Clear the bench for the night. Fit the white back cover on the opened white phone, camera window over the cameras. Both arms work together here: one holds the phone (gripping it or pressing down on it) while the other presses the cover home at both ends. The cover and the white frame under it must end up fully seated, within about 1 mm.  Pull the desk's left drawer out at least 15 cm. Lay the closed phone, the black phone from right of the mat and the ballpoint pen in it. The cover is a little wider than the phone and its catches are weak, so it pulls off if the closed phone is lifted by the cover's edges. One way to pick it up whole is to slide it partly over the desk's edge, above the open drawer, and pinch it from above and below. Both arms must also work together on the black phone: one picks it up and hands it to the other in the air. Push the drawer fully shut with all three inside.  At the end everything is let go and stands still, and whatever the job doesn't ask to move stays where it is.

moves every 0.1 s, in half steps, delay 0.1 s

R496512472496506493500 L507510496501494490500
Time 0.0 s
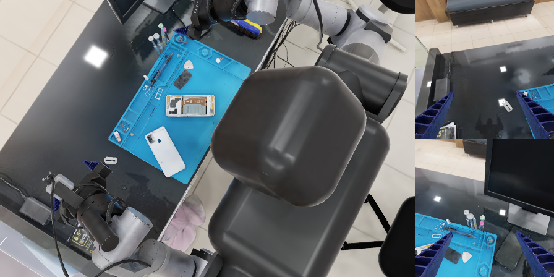C581 R478719381422559521524498597104e591691348 L408717267435556552564503577104e494715202

R491524446489512488500 L516518492501490480500
R484522432489510488500 L516516492500488478500e471492488
R484522436489512488500 L515516490500488478500e463490477
R484524432489512488500 L519520492500490478500
R486524435491510489500 L517520493500490478500
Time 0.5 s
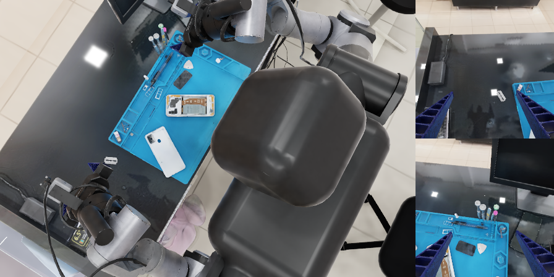C581 R477726369432570524536503593104e582696347 L412722264441567546556492583104e490714201

R486522435489510488500 L517518493500490478500e472490487
R486524432488512486500 L516518492502488477500e467488476
R484522436491510489500 L515520490498490479500
R486524435489510488500 L517520493500490478500
R487526434488514486500 L519520492502488477500e477490487
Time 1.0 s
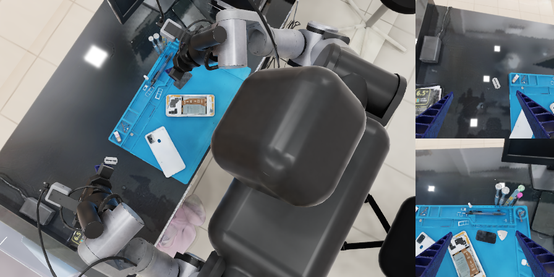C581 R474732353444579524548507588104e567702344 L417727262452577541545482588104e484712200

R485524438489512488500e443502497 L516518492501488480500e472486476
R488526438489512488495e445496500 L516520487498490479500
R489528440490512485495 L518522491501488476500
R488526438488510486500 L516518492500488478500e480488487
R489526440489512488500 L517518493500488478500e476484478
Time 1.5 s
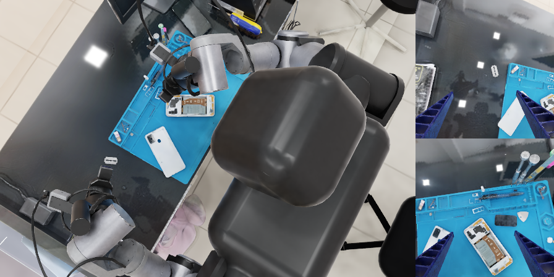C581 R471739336457588522560509580099e552704341 L422732260464586537530473592104e479710199

R490528437490514485500e443476512 L517522489500488478500
R489526440490512485500e443466526 L518520491500490478500
R488524450494510487500 L518518491500488478500e478482474
R488528438491512487500 L516520487499488477500
R490526437490512485500e448484487 L515520490500490478500
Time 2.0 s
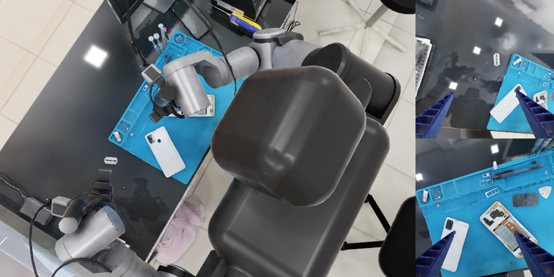C581 R468746321471594517571509570099e538700339 L427737258479591534513468594104e474707194

R488524443490512485500e450484483 L515520490500488478500
R487526441489514488500 L517520489499488477500e486486478
R490526442489514488500 L517520489500488478500e486484476
R490528442490512485500e459486474 L517520489500488478500
R489526440490514485500e455478479 L518522488499488477500
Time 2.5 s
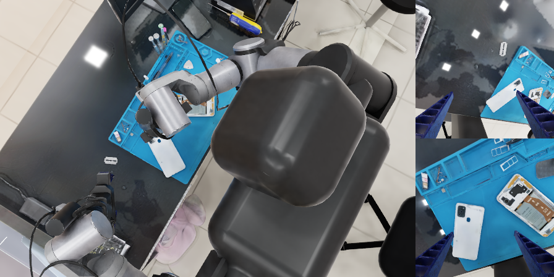C581 R466753304485598510580506560099e527699332 L431742255494594533497466594104e471704190

R490522449492512488500 L515518490500488478500e490486481
R495514467496506493500 L509510496501494487500e486480471
R497514473496506493495 L506512491499496491500
R495514470494506494495e474478500 L511512495499494488500
R493512471494506494500e473472506 L508510494499494488500e490484478
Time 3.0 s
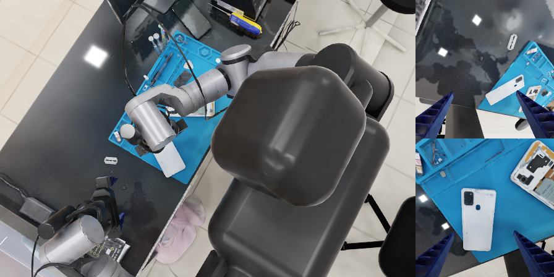C581 R464758293494600504585503552096e520696326 L434746254505594534485467593104e470702187

R495510489499504496500 L507508496500496493500e486476471
R497508485499504496500 L504508492498496494500
R496506483498504497500e482480502 L508508497500496493500
R497504488498504497500e481474510 L505506497e488480479
R496504498 L506504498499498496500e484472472
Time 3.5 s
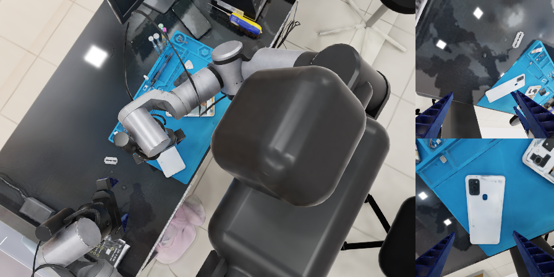C581 R463760288498600501587501548095e515691326 L436747253510593535479468592103e468699183

R497506492499502498500 L504506495
R499506488 L503504498499498496500
R499504491498502497500e483476511 L502504499e489480483
R498502494e484474513 Le489480483
R495500511 L501502497
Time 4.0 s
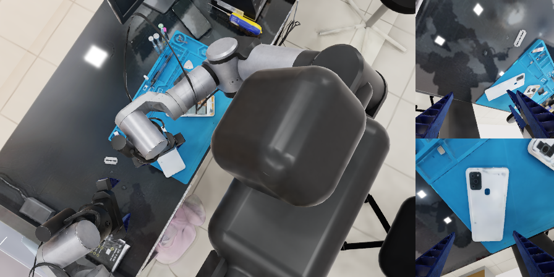C581 R463761285500600499588500547095e513688327 L437748253512593535477469592103e465694179

hold
hold
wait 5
R503528508
R506558513500502500500
R512560514
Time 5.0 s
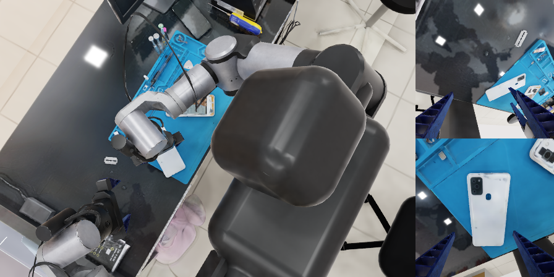C581 R462765287499600500588501547095e512687328 L437748253512593534477469592103e465693178

R508542504
R502530499e497498499
R503518498500500500494e497494502
R501504504503500501494
R501504504501500502488
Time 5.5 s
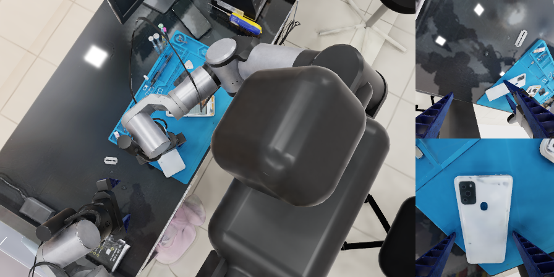C581 R464773287500600499589500546093e513689327 L437748253512593534477469592103e465693178

R499504503500500500488
R501504502500500500488
R500504500500500500488
R500504500500500500488
R500504500500500500488
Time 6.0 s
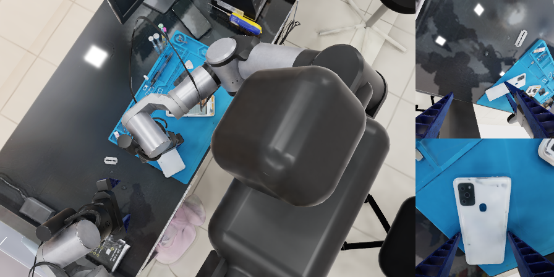C581 R463773288500600500589500546077e513689327 L437748253512593534477469592103e465693178

R500504500500500500494
R500504500500500500494
R503472501500500500494
R503440501500500500504
R506446513498484501500
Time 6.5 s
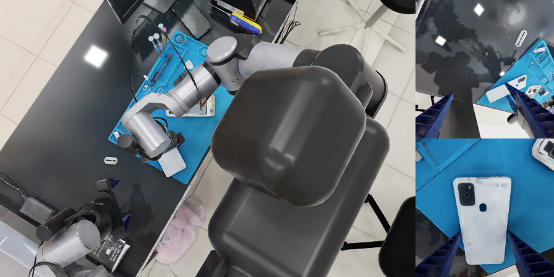C581 R464769288501600500589499546077e514688329 L437748253512593534477469592103e465693178

R516470528499468503500
R527490537502464499500
R529498533500464500500
R529500536500466500500e517484539
R530500535499464498500e517484539
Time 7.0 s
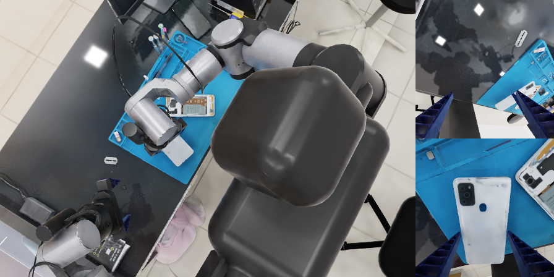C581 R469764296500600500573500568077e516685338 L437748253512593534477469592103e465693178

R526498536500462500500
R526500536500464500500
R529502533500466500500
R529502533500466500500
R529500533500464500500
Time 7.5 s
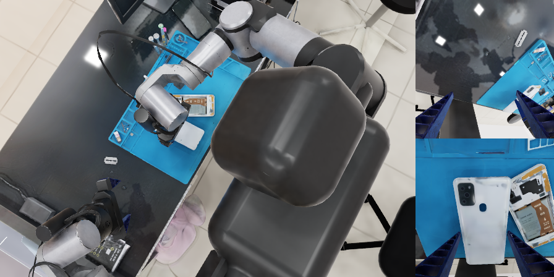C581 R475764305500600500549500587077e521682346 L437748253512593534477469592103e465693178

R530500535499464498500
R519500518499480498500
R515500516500484500500
R517500518500476500500
R518500524500478500500
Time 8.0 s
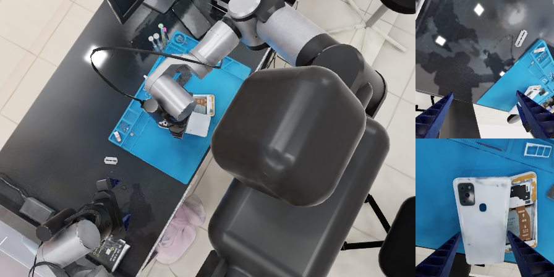C581 R481764313500600500523500597077e526679352 L437748253512593534477469592103e465693178

R511500509500488500500
R510500508499490498500
R510500508499488498500
R511500512500490500500
R510500508500490500500
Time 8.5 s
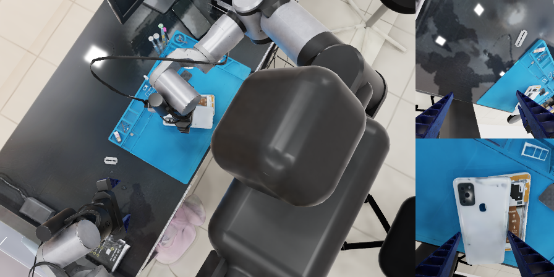C581 R484764317500600500510500599077e528677355 L437748253512593534477469592103e465693178

R508500509500490500500
R508500509500490500500
R508500509500490500500
R505500504
hold
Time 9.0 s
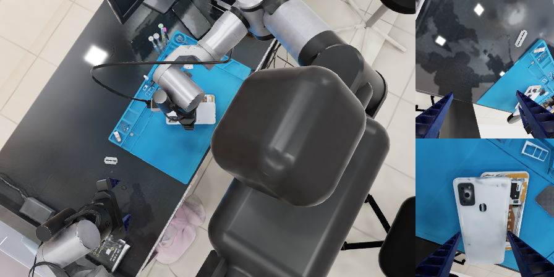C581 R486765319500600500502500600077e530676357 L437748253512593534477469592103e465693179

hold
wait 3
R497498524500502500500 L512504518497486492487
R494498545500504500500 L524510537494472487487
R492502546 L533512546493468486480
R494504530 L533510546493468486486e491506523
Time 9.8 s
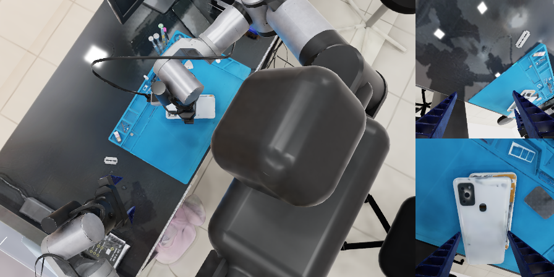C581 R486765325500600500502500600077e532675359 L440749257513593533462474589088e465695182

R497512514 L532510548493470486479e488500522
R498518504 L530512545493470486485
R500522500 L531512547493468486480
R501522497 L533512546493468486486
R502514499 L531510547493470486480e497508531
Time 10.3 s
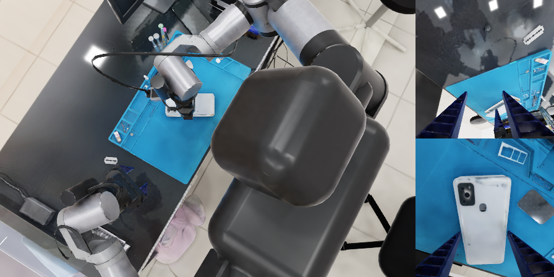C581 R485768328500600500503500600077e533676359 L448752269516594532433487573056e464698190

R501506497 L530512545493470486486e494504530
L530512545493470486480
L533512546492468484486
L533512546492468484480
L531512547493468486486
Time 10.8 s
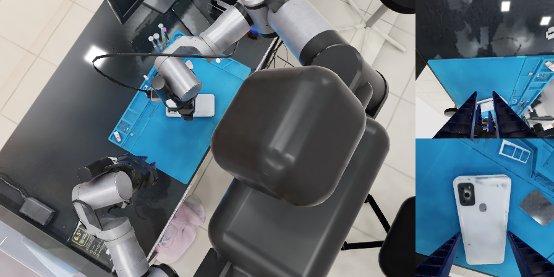C581 R485769327500600500503500600077e533677359 L456755281520593531413502550024e465702199

R500500500500500500515 L530512545493468486480e503506534
R500500500500500500515 L532512544493468486486e502504532
R496478501495502503500 L536514543494484492500
R491454501490502507495 L540516546
R479464504481504515494 L540516546
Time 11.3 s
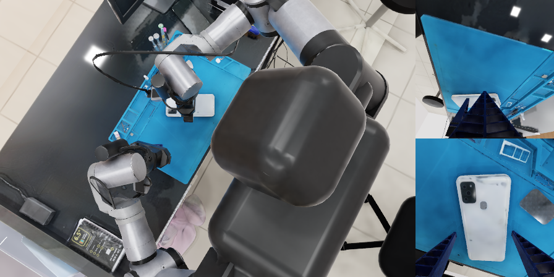C581 R485767327499600498504502600090e535676360 L464758293523593530405514528000e467704208

R471486503476506521488 L541514544
R476498507474508519488 L541514547
R473498506472506519488 L539512548
R472498509473508520488 L536510551e501496538
R473500510474508519488e547520502 L534510552e497490538
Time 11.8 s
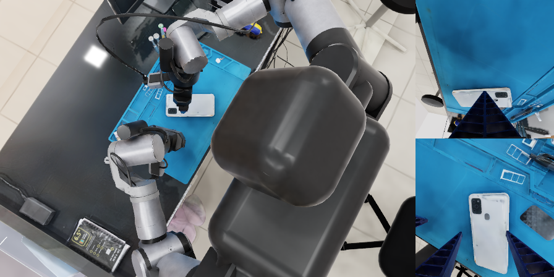C581 R478763327481595475505527596070e545674364 L474761306523593530405514528000e471706218

R486500507485506510488e528516498 L519506528
R486500507485506510488 L517506525
R481496501481504515488 L517506532
R485500510483506511488 L522504533e493488526
R491500508492504506488 L509504518e483486511
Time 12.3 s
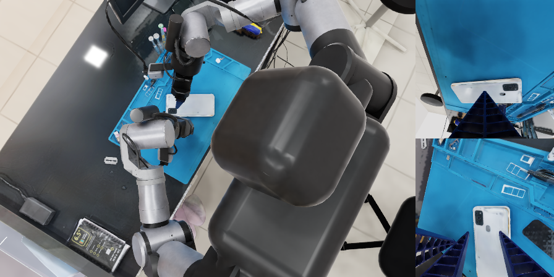C581 R473763328468586460504543590048e552678364 L480762315523592530405514528000e471704226

R490500507493504504488 L506504513
R490498499490502507488 L509504513
R489498502492504506488 L511502517
R492498503493504504488 L509504513e487488509
R491498501494502506488 L508502512e481484508
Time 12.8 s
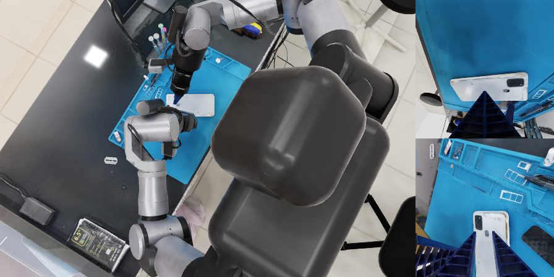C581 R471763329463581455504550587025e554680364 L483763319523592530405515528000e470702230

R494500502493502504488 L503504508
R494498502493502504490 L504504509
R492498503495502503492 L507502510
R494498502497502502494 L506500508e486488504
R497498499498500501495 L502502503e486488500
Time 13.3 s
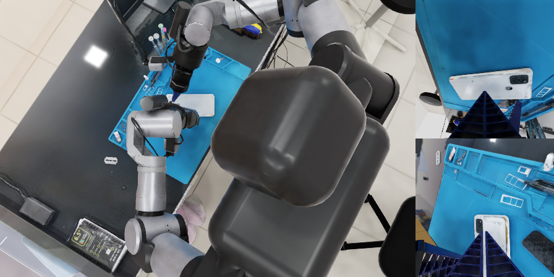C581 R470764329460578451503554584004e555682363 L484763321523592530405515528000e468700232

L496504498
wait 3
R500498500500500500504
hold
R500512500 L500510500
R499520498 L500520500
R500522500 L503522501
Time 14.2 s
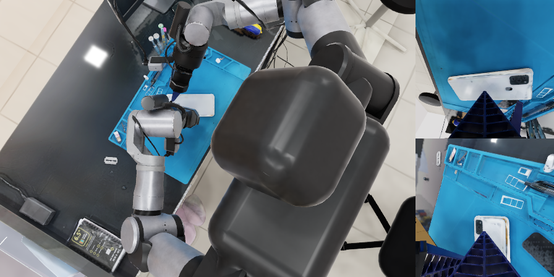C581 R469764329460577451502554584000e555682362 L484764322523593530405514528000e466699232

R501520502 L503516501
R501518502 L501514502e490492499
R502516499 L501514502e486490500
R503512501 L496510498
R503512501 L499508498
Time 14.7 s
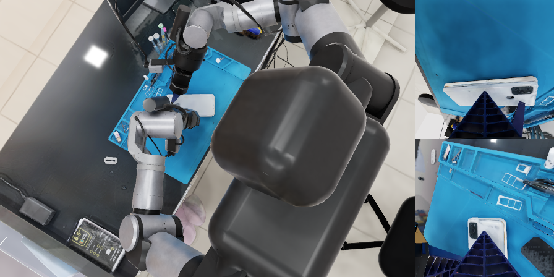C581 R469768329459577451502554584000e554685361 L484769322523593530405514528000e465698233

R503512501 L500510500
R502512499 L502510499
R502508499 L504506499
R503506501 L503504498e492494498
R503506501 L503504498e492494498
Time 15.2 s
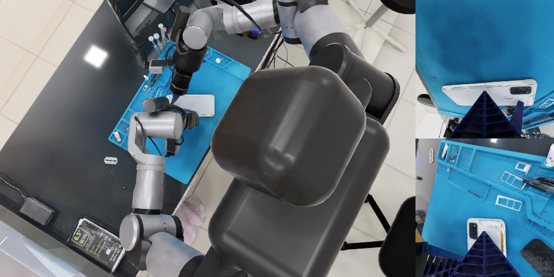C581 R469770329459577451502555584000e553685360 L484770322523592531405514528000e465698233

R503506501 L499504496
R503504501 L499504496
R503504501 L499504496
R503504501 L499504496
R503504501 L501504497
R503506501 L501502497
R503506501
R503504501
R504504502
R506506501
R503506501
R525488505
R547470510
R563474511
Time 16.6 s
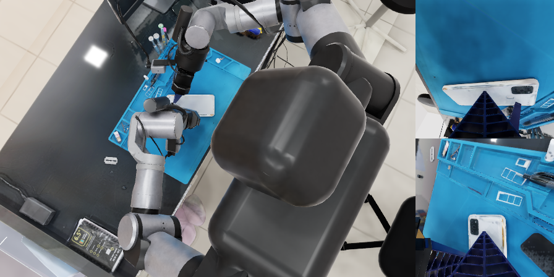C581 R472768330460577451503555584000e556684361 L484770322523592531405514528000e465697233

R567488503
R576498502
R573500495 Le486488500
R572502489 Le483486499
R562502485 L501502497
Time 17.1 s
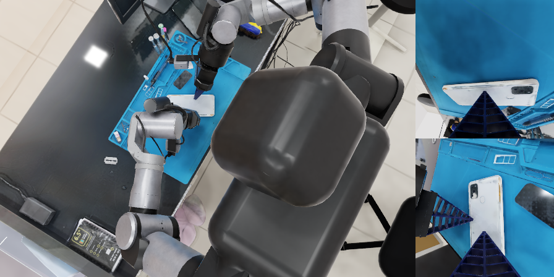C581 R490766330459577451503554584000e572678365 L484770322523592531405514528000e464696233

R544514490
R531524492
R517522496
R508516497
R502510499
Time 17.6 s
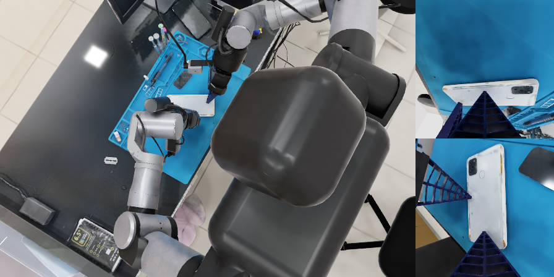C581 R498769328460577451502555584000e578677364 L484770322523592531405514528000e463695233

R503512501 Le487488499
R503510501e504512492 Le487488499
R503508501e506510494
R507494503 L493482476501502504500
R508482504 L487462456500502507500
